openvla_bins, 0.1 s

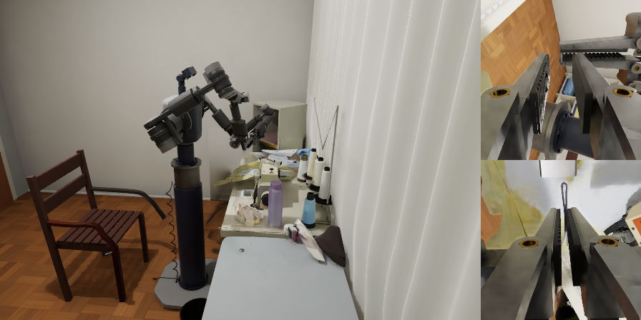R 24 -75 1907, 20 76 62, 84 19 -51, 5. L 49 -95 1945, -50 62 -60, -21 -76 -61, 18. Camera 849, 0 -94 -34

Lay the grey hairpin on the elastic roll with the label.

128 128 128 128 128 128 6 127 129 128 128 128 128 67
